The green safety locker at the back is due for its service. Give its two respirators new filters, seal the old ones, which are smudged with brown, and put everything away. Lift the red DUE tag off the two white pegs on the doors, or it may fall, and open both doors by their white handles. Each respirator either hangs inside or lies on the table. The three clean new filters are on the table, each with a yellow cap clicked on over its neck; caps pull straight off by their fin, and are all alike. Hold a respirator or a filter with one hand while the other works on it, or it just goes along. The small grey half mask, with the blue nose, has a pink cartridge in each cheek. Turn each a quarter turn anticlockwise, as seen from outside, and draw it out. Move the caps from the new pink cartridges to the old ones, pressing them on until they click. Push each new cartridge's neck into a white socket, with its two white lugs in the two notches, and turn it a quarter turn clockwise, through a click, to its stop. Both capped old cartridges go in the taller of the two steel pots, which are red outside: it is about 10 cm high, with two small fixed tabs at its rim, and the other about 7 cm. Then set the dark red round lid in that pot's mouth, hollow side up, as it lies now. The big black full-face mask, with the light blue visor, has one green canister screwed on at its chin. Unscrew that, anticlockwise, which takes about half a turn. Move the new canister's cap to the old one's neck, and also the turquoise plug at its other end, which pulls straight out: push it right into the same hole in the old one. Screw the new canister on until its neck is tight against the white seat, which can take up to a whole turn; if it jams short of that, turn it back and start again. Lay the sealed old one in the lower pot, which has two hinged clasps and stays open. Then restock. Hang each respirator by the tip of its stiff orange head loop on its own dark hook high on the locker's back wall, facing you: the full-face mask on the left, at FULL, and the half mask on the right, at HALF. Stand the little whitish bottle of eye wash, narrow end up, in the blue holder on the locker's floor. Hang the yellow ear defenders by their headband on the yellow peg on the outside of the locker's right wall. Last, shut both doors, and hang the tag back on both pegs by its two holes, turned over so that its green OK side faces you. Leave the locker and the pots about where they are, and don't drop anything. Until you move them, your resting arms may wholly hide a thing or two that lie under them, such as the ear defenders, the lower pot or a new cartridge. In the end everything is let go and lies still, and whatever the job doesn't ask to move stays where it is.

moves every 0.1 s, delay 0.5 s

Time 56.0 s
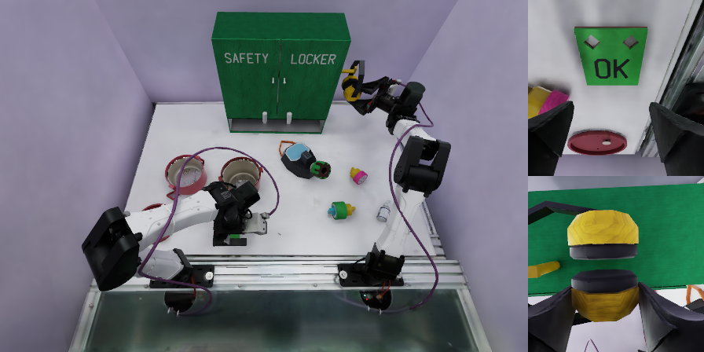C561 R583659431429503571500600497060 L468705311500600499501499400080

R498503501
R498503501
R499503501
R500503501
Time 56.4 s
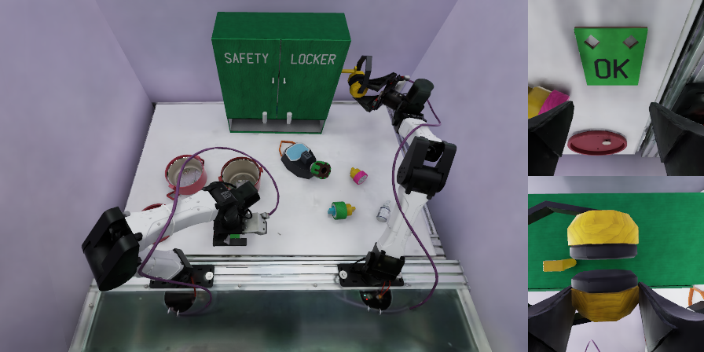C561 R587655430431501572501600500060 L468705311500600499501499400080

R500503501
R500504501
R500504501
R500504501
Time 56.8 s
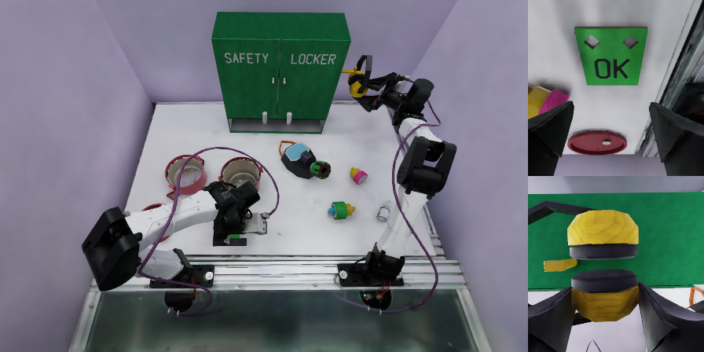C561 R586654430431501572501600500060 L468705311500600499501499400080

R500504501
R500504501
R500504501
R500504501
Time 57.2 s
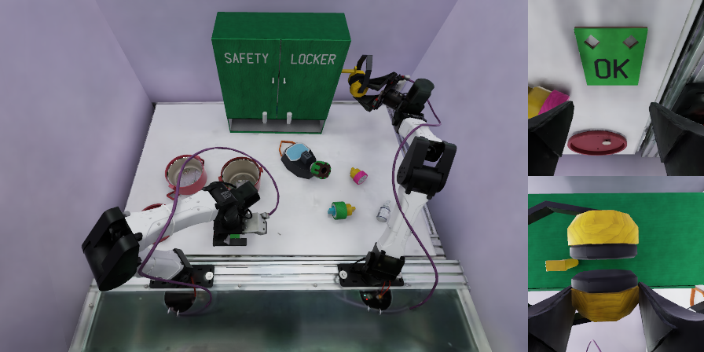C561 R586654430431500572501600500060 L468705311500600499501499400080

R500504500
R496504500
R493504500499499500490
R488504500
R484504501
R481504501
R481502501
R482500500
R485497500
R488495500
R489491499
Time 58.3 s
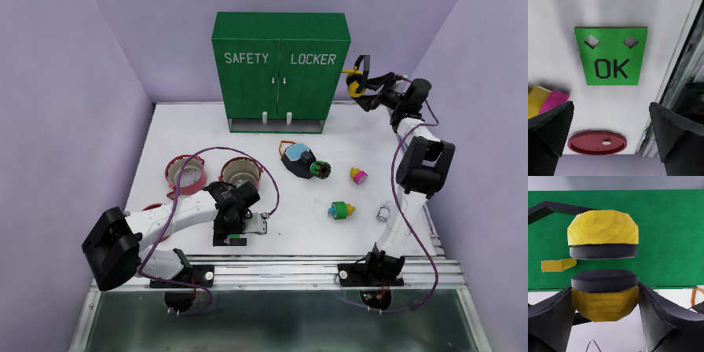C561 R584654430430501571500600500060 L468705311500600499501499400080

R490490499
R489489498
R490488498503501499490
R490487497503501499490
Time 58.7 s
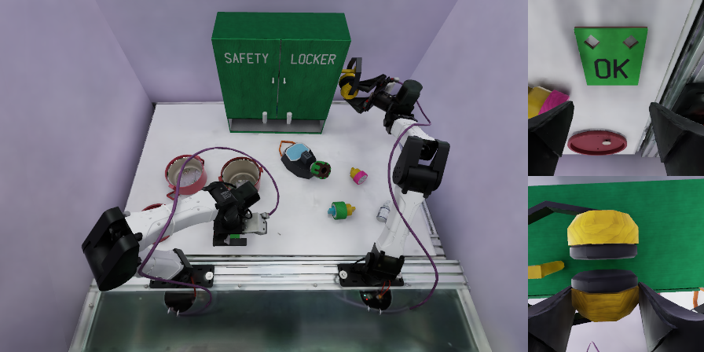C561 R579657431430502571500600497060 L468705311500600499501499400080

R493486497503500499490
R495486497504500499490
R497487497504500499490
R498487497504501499490
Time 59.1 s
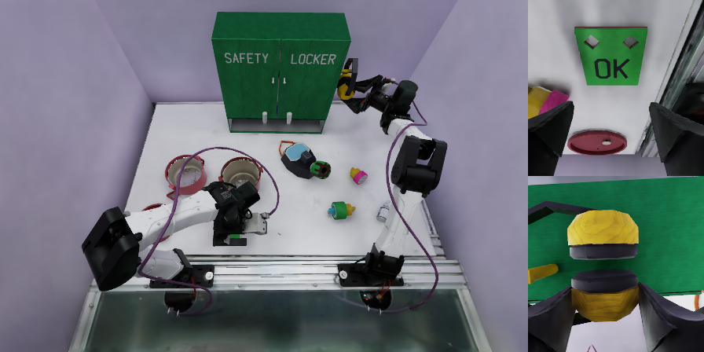C561 R576658431430503571500600496060 L468705311500600499501499400080

R498487497503501499490
R498487497503501499490
R498488497503500499490
R498491498
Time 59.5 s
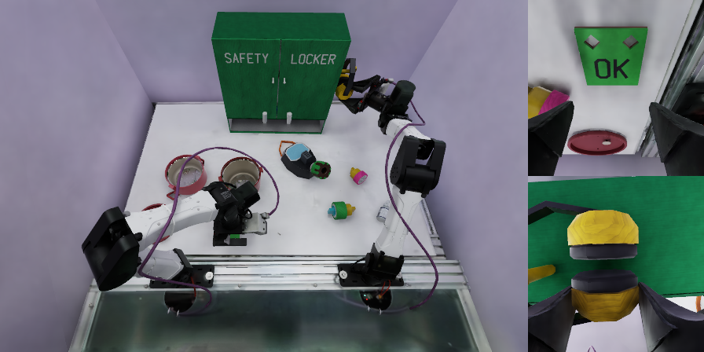C561 R574658431430503571500600496060 L468705311500600499501499400080

R498497499
R499502500
R500504501
R500504501
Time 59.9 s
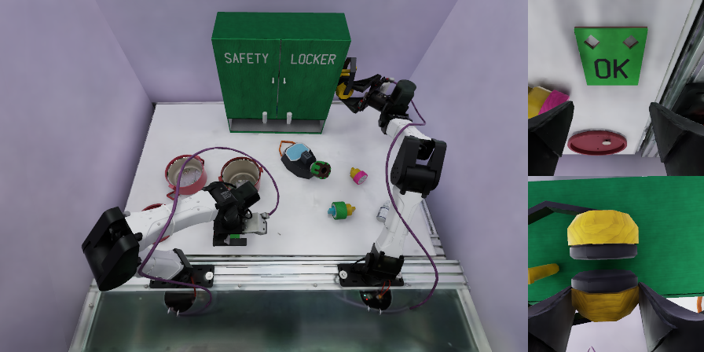C561 R574656431430502572500600497060 L468705311500600499501499400080

R500504501
R500504501
R501504501
R501504501
